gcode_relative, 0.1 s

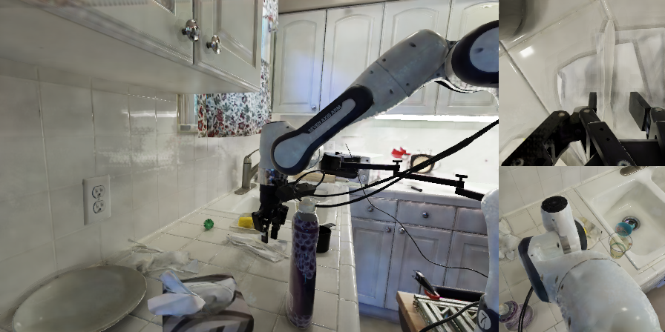R 534 -161 241, 0 0 -100, 58 81 0, 33. Camera 449 572 575, 20 -97 -16, -98 -21 3

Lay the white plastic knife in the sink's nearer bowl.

G91 G1 X0.0 Y-0.3 Z-2.8 A0.0 B0.0 C0.0 S33.7
